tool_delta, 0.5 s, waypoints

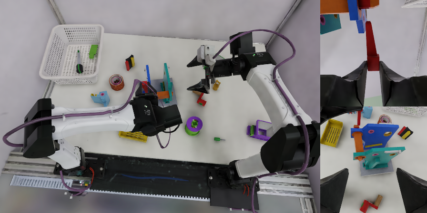R 116 577 424, -92 37 12, 2 -25 97, 85. L -46 595 390, -14 46 88, -99 -3 -14, 19. Camera 829, 1 89 46, 100 -1 0

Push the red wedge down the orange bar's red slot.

R500500500500500500501 L510496505500506498481
